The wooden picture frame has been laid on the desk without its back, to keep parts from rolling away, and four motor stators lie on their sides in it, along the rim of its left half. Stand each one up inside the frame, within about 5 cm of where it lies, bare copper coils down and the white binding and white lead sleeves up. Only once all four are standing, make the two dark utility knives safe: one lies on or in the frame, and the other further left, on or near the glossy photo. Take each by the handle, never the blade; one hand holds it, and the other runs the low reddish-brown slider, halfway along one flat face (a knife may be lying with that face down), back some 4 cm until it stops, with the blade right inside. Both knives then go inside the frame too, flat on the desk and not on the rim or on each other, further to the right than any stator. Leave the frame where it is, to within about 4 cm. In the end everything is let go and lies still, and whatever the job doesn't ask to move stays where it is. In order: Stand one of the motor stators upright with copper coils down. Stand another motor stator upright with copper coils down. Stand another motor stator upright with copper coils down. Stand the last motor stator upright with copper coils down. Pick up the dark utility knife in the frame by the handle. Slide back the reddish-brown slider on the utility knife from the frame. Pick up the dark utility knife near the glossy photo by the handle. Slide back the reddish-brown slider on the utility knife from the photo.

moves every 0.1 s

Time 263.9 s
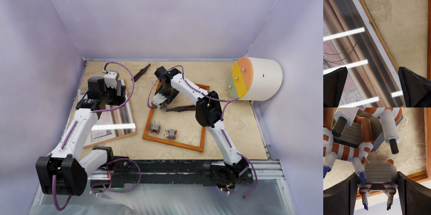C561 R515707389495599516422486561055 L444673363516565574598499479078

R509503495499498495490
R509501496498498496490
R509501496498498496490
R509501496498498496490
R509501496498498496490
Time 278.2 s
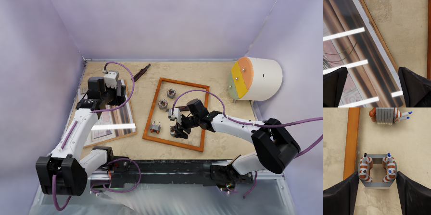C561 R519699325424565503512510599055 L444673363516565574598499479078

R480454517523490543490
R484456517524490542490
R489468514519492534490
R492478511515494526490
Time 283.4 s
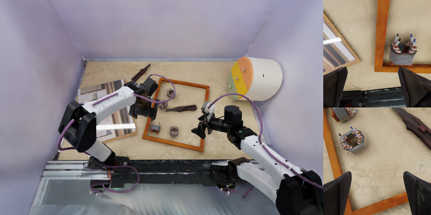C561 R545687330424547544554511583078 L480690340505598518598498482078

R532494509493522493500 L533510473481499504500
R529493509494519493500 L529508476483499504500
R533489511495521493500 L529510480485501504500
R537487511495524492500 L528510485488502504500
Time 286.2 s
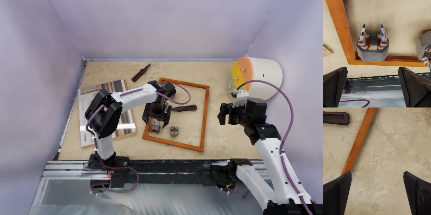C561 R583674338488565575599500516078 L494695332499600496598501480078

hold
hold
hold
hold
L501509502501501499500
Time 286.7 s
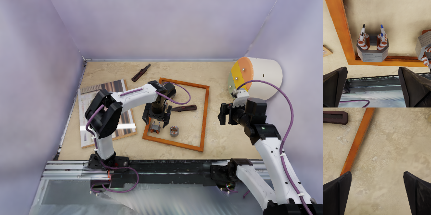C561 R583674338489566574599500515078 L495695332499600496598500480078

L502515503501502498500
L502520504501502499500
L498522501
L494523497498502502500
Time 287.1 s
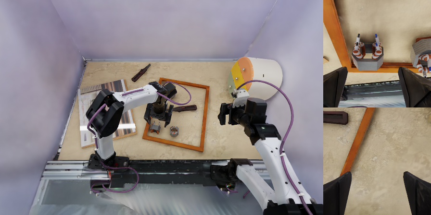C561 R583674338489566574599500515078 L497698334502600499598498480078

L492520495498502502500
L491518494498502502500
L492518495498502502500
L491518495497502503500
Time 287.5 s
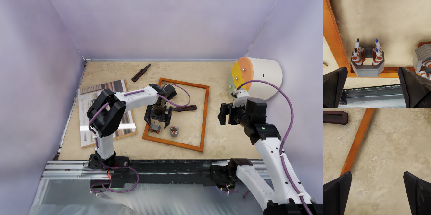C561 R583674338489566574599500515078 L497701334502600499598498479078

L491518494497502503500
L491516494497502503500
L491512494497502503500
L491510494498502503500
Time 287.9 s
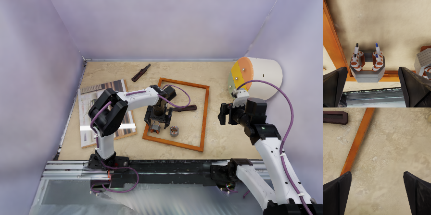C561 R583674338489566574599500515078 L497704334501600498598498479078

L491508494498501503500
L491508494498501502500
L491508494497501502500
L492506494497501502500
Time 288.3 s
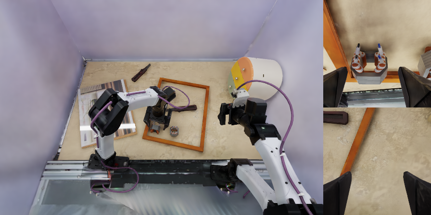C561 R583674338489566574599500515078 L495705333500600497598499478078

L496503497
L498502498
L498501498
L499501499
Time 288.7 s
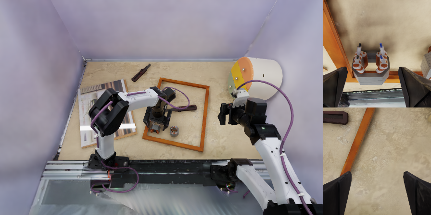C561 R583674338489566574599500515078 L495706332499600496597500477078

hold
hold
hold
hold
hold
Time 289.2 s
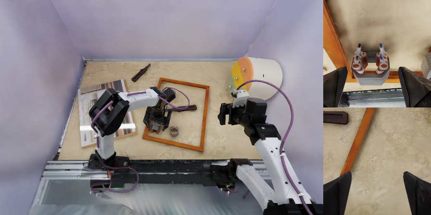C561 R583674338489566574599500515078 L495706332499600496597500477078

L499499500500500500460
L499499500500500500460
L499499500500500500460
L500499501501500500460
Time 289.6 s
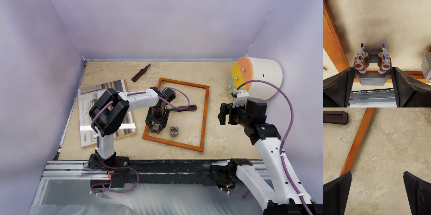C561 R583674338489566574599500515078 L495706332500600496597499477055

L500499501501500500460
L500499501501500500460
L500489503503499500490
L501479506505499500490
L505476511513498499490
L508472516521497497490
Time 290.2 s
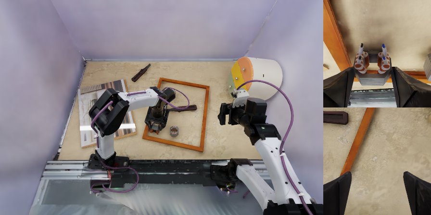C561 R583674338489566574599500515078 L494706332498600496597501477055

L514468518528497494490
L517467515531498491490
L516470512532498491490
L516474512533498491490
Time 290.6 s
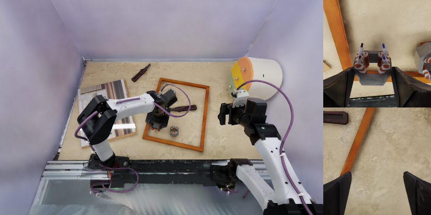C561 R583674338489566574599500515078 L496699333502598521597503476055

L515476514534497490490
L515475516535497489490
L515473519536496487490
L516471520536496486490
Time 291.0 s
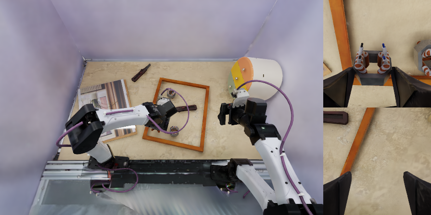C561 R583674338489566574599500515078 L496698332507590543596505474055

L517470521537495484490
L518470520537495483490
L518470519538494482490
L518468519538494480490
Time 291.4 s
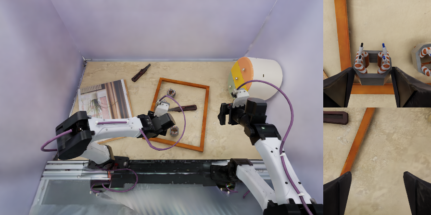C561 R583674338489566574599500515078 L497697331513576564596506473055

L518466518538493478490
L517464518538492476490
L518461516537491474490
L518459514537490473490
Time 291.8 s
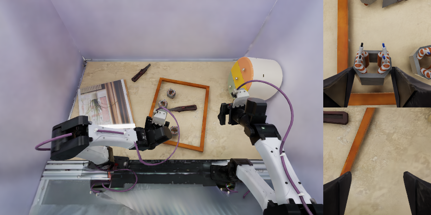C561 R583674338489566574599500515078 L497698331520558579596504473055

L516462510535490473490
L514465507534490473490
L507479504527491480490
L503487503520492486490
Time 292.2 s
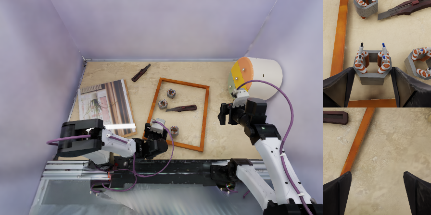C561 R583674338489566574599500515078 L498700330526534590596502472055

L501488503514493489490
L502486503511494489490
L502488503509494491490
L501490503508494492490
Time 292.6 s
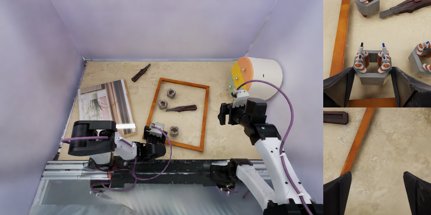C561 R583674338489566574599500515078 L497702329526529592596503472055

L502491504507494492490
L501491504507494492490
L500490504507494492490
L499493503506495494490
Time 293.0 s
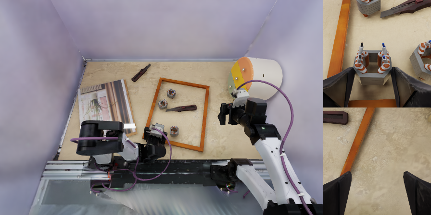C561 R583674338489566574599500515078 L498704330525526593596503473055

L498496502505496496490
L498496502504496497490
L498495502503497497490
L498495501503498498490
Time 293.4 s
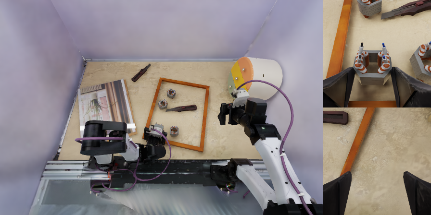C561 R583674338489566574599500515078 L498704330524524594597502475055

L498495501503498498490
L498495501503498498490
L499495501503498498490
L499495501503498499490
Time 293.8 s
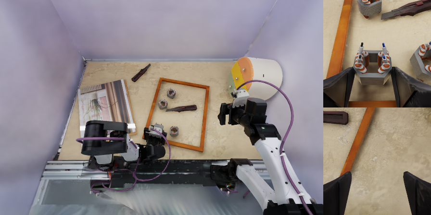C561 R583674338489566574599500515078 L497704330524524594597502475055

L499495501502497499490
L499495501502498498490
L499496501501498498490
L500496501501498498490
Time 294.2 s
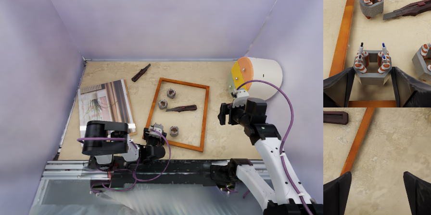C561 R583674338489566574599500515078 L497704330523523595597503476055

L502496501501499497490
L502496501
L503497500
L503498500
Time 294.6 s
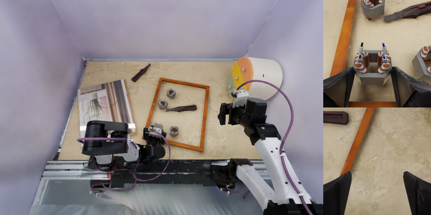C561 R583674338489566574599500515078 L497703330522522595597502477055

L502499500
L502499500
hold
hold
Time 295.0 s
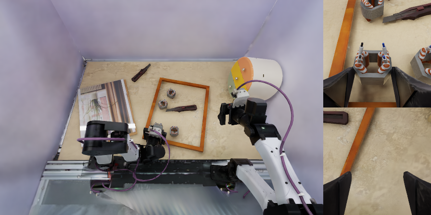C561 R583674338489566574599500515078 L497703330523521595597500477055

hold
hold
L500501500500500501524
L500501500500500501524
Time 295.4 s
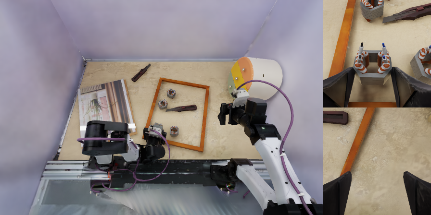C561 R583674338489566574599500515078 L497702330522521595597500477065

L500501500500500501523
L500503499
L501504499498502502500
L501504499498502502500
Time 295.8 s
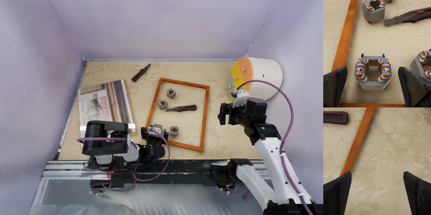C561 R583674338489566574599500515078 L497702331522520596598499478078

L501504499498502502500
R495502504499492498480 L499494495498501502500
R489503507499485496480 L498484492
R484506511498478494485 L501472487497502499500
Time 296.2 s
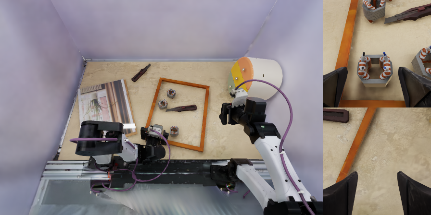C561 R582675339486567573598498521059 L497699329523521595597501476078

R480506513498474494500 L503466485497503499500
R478508514497472494500 L502474490493505496500
R477507515498472494500 L501484494489507494500
R477507515498471494500 L501491503486508489494
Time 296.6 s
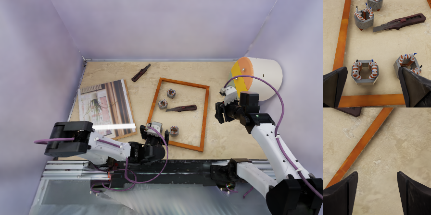C561 R578679342476573564591495540058 L499689326529523593596493472078

R477509514497471494500 L504492508484508484494
R478510513496471494500 L505492512484507481495
R478511511495471494500 L506494512485508479500
R478513508494471495500 L509495513485509478500
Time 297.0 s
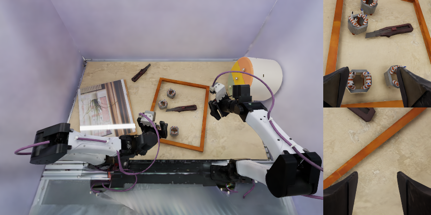C561 R572682349466577554578491562058 L500683331536528589592472471072

R478515505493470495500 L511493513485509476500
R479516503492470495500 L516488514486510474500
R479516501492470495500 L519483513487511471500
R479516500491470495500 L520480514488513470500
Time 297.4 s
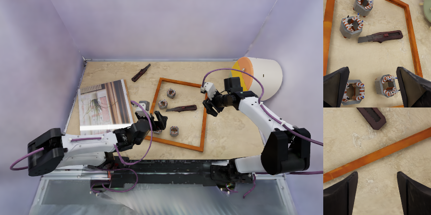C561 R566687354459583538556490582058 L500681339546531583582449475072

R479517499491471495500 L521476514489513469500
R479517498490471496500 L522473515489514468500
R480518497489471496500 L524471515490515468500
R481517496489471496500 L524469517490516468500
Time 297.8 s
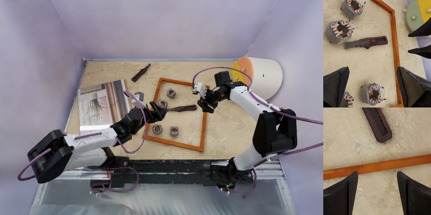C561 R560691360457587523532491594058 L502678346556530577567428479072

R482517495489471496500 L525463519492517467500
R482517493488471496500 L525457520494517466500
R483516492488471496500 L524455521495517466500
R480516498489474497500 L520455521495517467500
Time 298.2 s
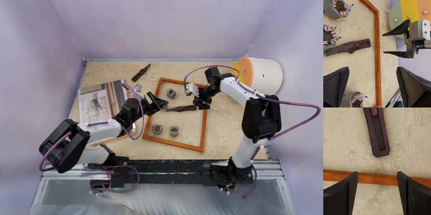C561 R556695364458590509510494599058 L505676354567525570549414484072

R479515503491477498500 L517456522496516468500
R485511498492484499500 L514460514499514475500
R493507490492490499500 L512461513499514476500
R500503482492495500500 L510462512500513477500
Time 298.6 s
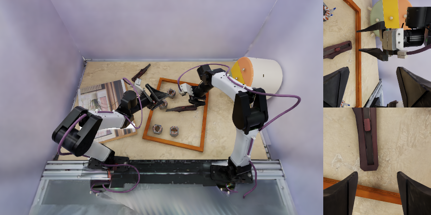C561 R550699370459591501491495600058 L508670362577514562526404490072

R502501481492497500500 L507465513500511480500
R502501483493498500500 L504474512500508484500
R502501484493498500500 L503478508501506487500
R501500485494499501500 L502482510501504490500
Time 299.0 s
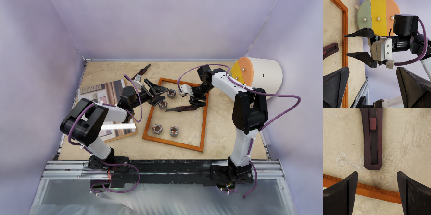C561 R550699368460592498490498599058 L509667366581508558514401495072

R500500488495499501500 L501486510501503492500
R499500492496500501500 L500486509502503493500
R499500495 L500486509502503493500
R499500498 L500488509502502494500
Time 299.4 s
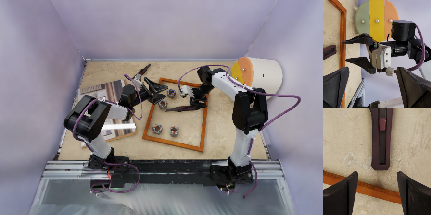C561 R550699365460591494489502599058 L508668369581507558510401498072

L499488509502502494500
L500487506503502495500
L500486504503503495500
L500486502504503496500
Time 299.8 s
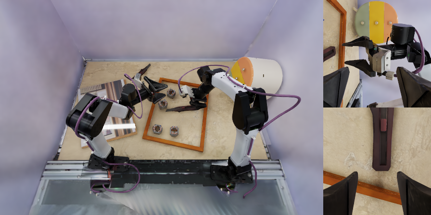C561 R550699365459591493489502599058 L508668371581507558509400500072

L500486501504503496500
R500500502 L500488501504502496500
L500488500504502496500
R500500502 L501489501504502497500
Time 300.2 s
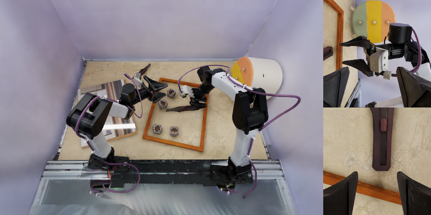C561 R550699365459591493489502599058 L508667371582505557507400499072

L500491500504502498500
L500494500
hold
hold
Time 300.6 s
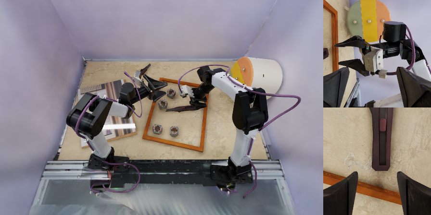C561 R550699365459591494489502599058 L508664371583501556505400495072

L500503500
L500503500
L500503500
L500502500
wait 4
R498509503501501501500
R496516505
R495521506501501502500
R495523503500501502500
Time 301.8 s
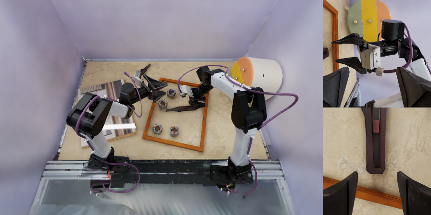C561 R549702368458591496489500599058 L508664371583501556505400495072

R497522498
R498520493
R500519490497501501500
R500518490497501501500
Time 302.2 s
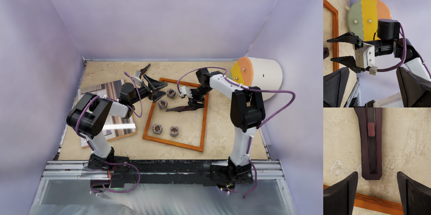C561 R549705369458591497490498599058 L508664371583501556505400495072

R500518490496500501500
R500519489496500500500
R501517489496500500500
R501514489496500500500
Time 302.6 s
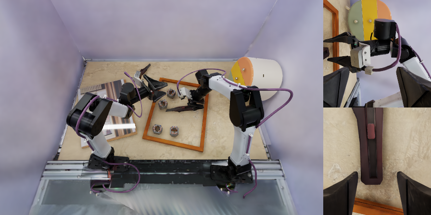C561 R549708369457590496490499599058 L508665371583502556505400496072

R501511489497500500500
R501509490497500500500
R501509489497500500500
R501509489497500500500
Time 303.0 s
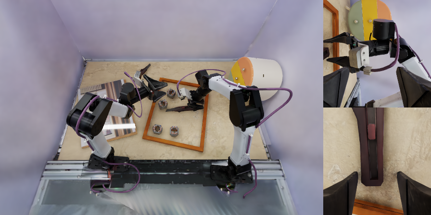C561 R549709368458590496490500599058 L508665371583502556505400495072

R501507490497500500500
R500503494
hold
hold
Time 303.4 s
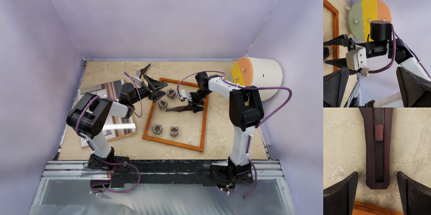C561 R549711366457590494490501599058 L508665371583502556505400495072

hold
hold
hold
R500500498500500500460
R501500498500500500460
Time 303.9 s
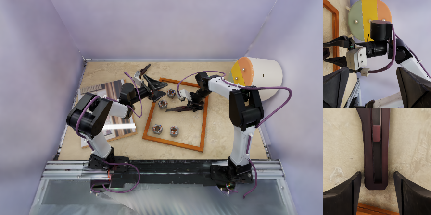C561 R548711367457590495490500599042 L508665371583502556505400495072

R501499498499500500460
R501499497499500499465
R501499497499500499465
R501499497499500499465
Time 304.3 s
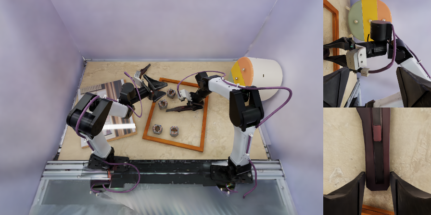C561 R548711367456590496490500599036 L508665371583502556505400495072

R501486495497500500490 L501498503501494499500
R500472492496500500490 L502496506503487498500
R507460492494508502490 L508499503503482498500
R514448498495515505490 L513498499503479497500
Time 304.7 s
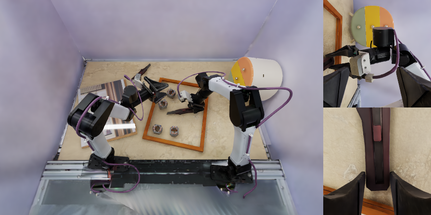C561 R550710361458590487492510599036 L510667371578503563506400497072

R510450508501514506490 L509495501504483497500
R508448517505517504490 L511496496503489498500
R506451520507519502490 L515499490502495499500
R503458519506518501490 L516502487
